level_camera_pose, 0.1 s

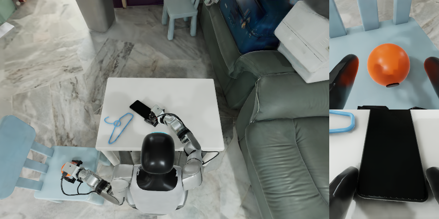R -58 1016 533, -70 51 51, 59 1 80, 78. L -492 1074 229, -82 47 31, 36 1 93, 78. Camera 1464, 2 87 49, 100 -2 0
R486754383430551551559501580078 L377768307418547531536501593078

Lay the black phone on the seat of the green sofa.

R486755383430551551559501581078 L380764306418548531535501594078
